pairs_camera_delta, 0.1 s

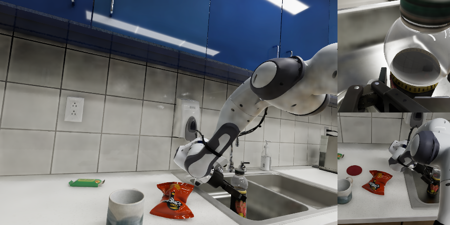R 322 371 754, 84 55 -2, 3 -9 -100, 87. Camera 291, 9 -99 6

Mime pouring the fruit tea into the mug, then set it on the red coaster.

position x=+2 y=+10 z=+5 rotation rx=+0.6 ry=-0.8 rz=+0.9 grip=+1
